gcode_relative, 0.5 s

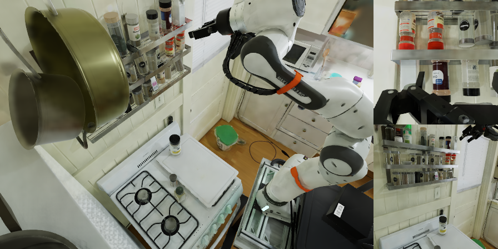R 550 -80 826, 87 -17 -46, 18 98 -1, 87. Camera 228 571 1165, 31 -55 -77, -87 -49 0

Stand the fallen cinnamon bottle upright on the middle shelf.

G91 G1 X0.4 Y-0.2 Z-0.3 A0.0 B0.0 C0.0 S86.3
